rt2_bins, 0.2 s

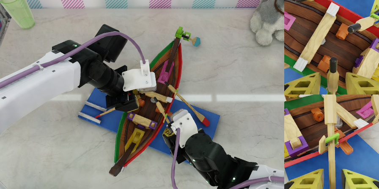R 239 -62 71, 73 45 -51, 55 -83 5, 20. L 310 42 117, 5 -48 -88, -99 -12 1, 29. Camera 12 2 714, 46 3 -89, 1 -100 -2

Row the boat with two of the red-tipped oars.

0 128 128 128 128 128 128 199 128 128 128 128 128 128 173
